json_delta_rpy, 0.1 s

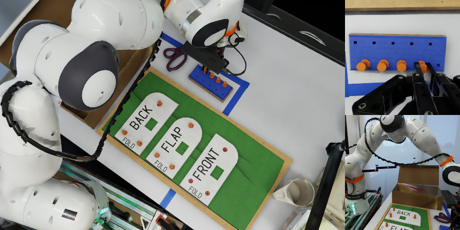R 579 -152 51, -21 4 -98, 19 98 0, 12. Camera 142 -297 1051, 22 17 -96, 45 -89 -5

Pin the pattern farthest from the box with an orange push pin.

{"arm": {"position": {"x": -5.4, "y": -4.8, "z": 11.7}, "rotation": {"roll": 0.2, "pitch": 0.1, "yaw": -0.3}, "grip": 0.00}}
